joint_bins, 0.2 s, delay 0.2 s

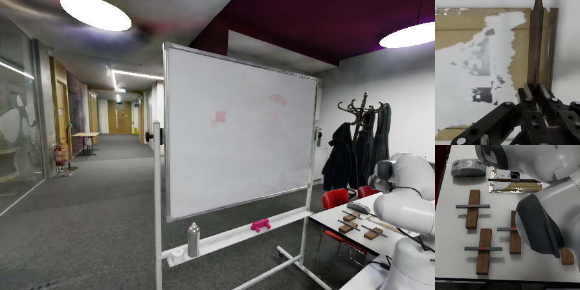R joints -65 60 -8 -66 7 126 -70, 721 258 47, 2 0 -100, -100 6 -2, 11. Camera -859 -121 665, 49 86 -13, 87 -49 4

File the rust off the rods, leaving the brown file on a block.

141 127 120 126 135 127 179 0
